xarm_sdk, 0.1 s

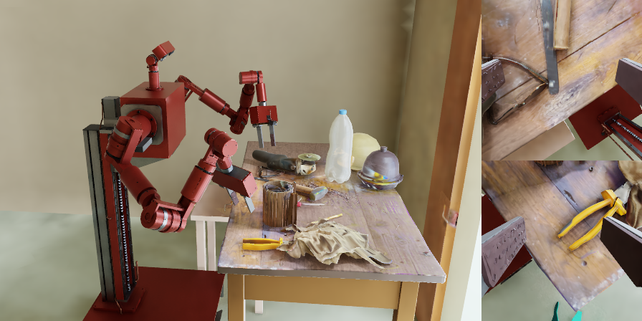R 383 -355 159, 25 40 -88, 80 -60 -4, 62. L 426 251 172, 15 -28 -95, -47 -86 18, 94. Camera 529 -1772 832, -10 93 -34, 99 11 0
right.set_servo_cartesian([382.6, -355.3, 158.7, -177.3, -27.8, 51.7])
right.set_gripper_position(564)
left.set_servo_cartesian([426.4, 250.8, 172.0, 169.1, -15.4, -25.6])
left.set_gripper_position(850)

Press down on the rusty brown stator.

right.set_servo_cartesian([409.4, -332.7, 171.1, -175.0, -35.7, 56.6])
right.set_gripper_position(422)
left.set_servo_cartesian([436.5, 191.2, 184.7, 167.2, -22.2, -34.5])
